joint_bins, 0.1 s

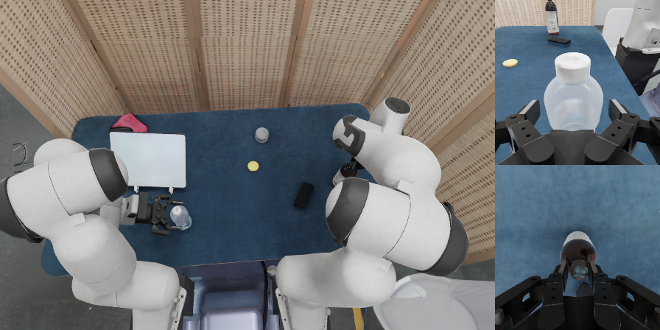R joints -8 -4 -18 -140 -2 136 17, 423 -459 195, -1 0 -100, -100 -5 0, 26. L joints -6 10 34 -163 -64 106 129, 254 186 100, 4 -91 -42, -100 -5 0, 85. Camera -82 -31 1149, 46 -3 -89, -2 -100 2

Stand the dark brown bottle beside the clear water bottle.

128 128 128 128 128 128 128 0 128 128 128 128 128 128 128 255
